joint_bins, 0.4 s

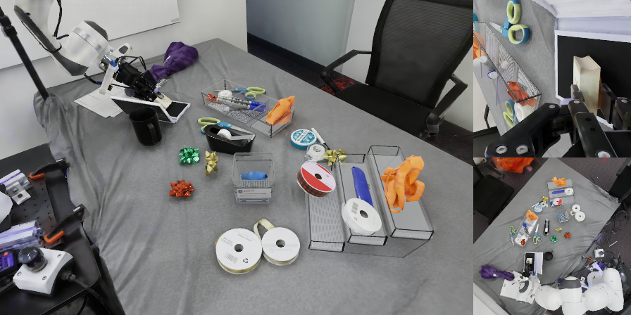R joints 41 47 -1 -102 -65 120 52, 566 258 44, 47 -63 -62, -36 50 -79, 22. Camera 274 -721 606, 39 63 -67, 82 -57 -5

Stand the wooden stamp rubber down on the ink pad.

128 129 128 129 128 128 128 181
